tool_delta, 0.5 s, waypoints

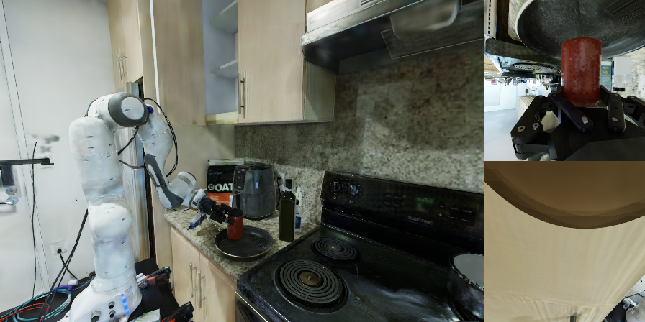R -34 398 854, 91 35 -23, 24 2 97, 72. Camera 541, 0 15 99, 100 1 0

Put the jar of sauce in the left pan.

R524500522500493503460
